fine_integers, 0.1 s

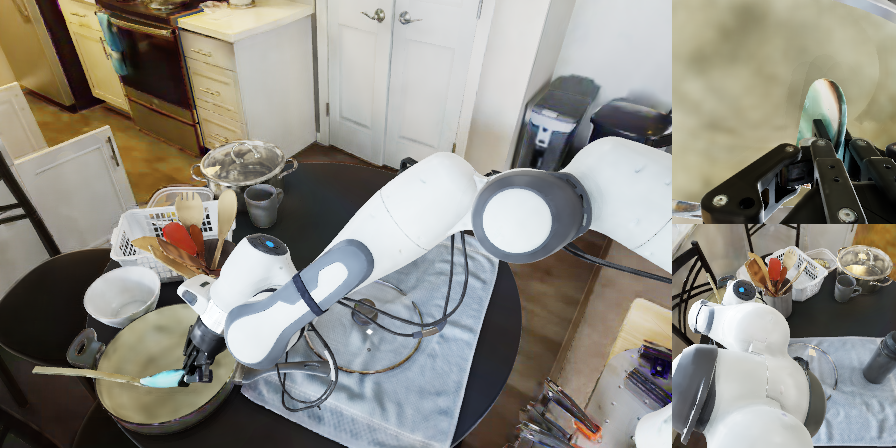R 735 388 63, 26 49 -83, -87 50 2, 10. Camera 209 552 834, 50 -58 -64, -76 -65 -1
73484,38785,6272,-13003,22642,4179,1038

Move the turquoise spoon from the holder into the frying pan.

73312,39099,4873,-13340,22653,3875,5051
